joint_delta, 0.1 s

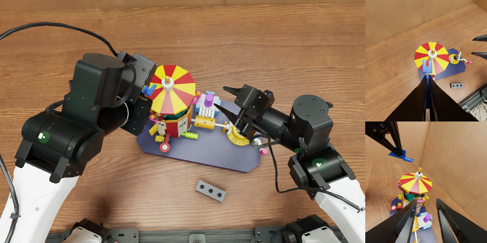R joints 18 57 38 4 -34 -26, 292 -55 282, 59 78 -22, 80 -52 29, 37. L joints -24 70 84 -64 3 4, 280 116 320, 57 -31 -76, -49 -87 0, 3. Camera 30 36 886, 33 -1 -94, -2 -100 0

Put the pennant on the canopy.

R500500500500500500501 L482515508503497493497
